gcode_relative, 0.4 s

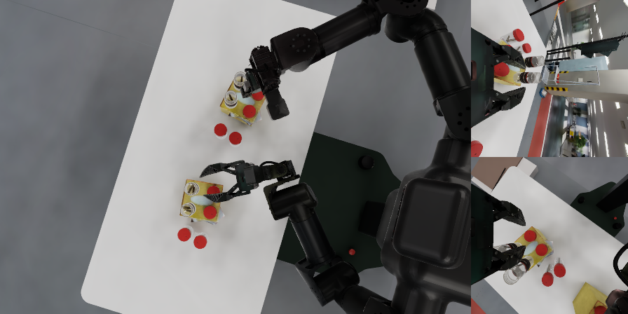R 457 -259 154, 0 -1 -100, 78 63 0, 57. L 529 74 166, 83 46 -32, 48 -88 -1, 53. Camera 441 39 1372, 2 -6 -100, -95 -31 0

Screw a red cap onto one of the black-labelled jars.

T1 G91 G1 X0.2 Y-0.2 Z-20.4 A0.1 B-0.1 C0.1 S55.2
T2 G91 G1 X17.8 Y11.9 Z-9.4 A-0.1 B0.0 C-0.1 S54.1
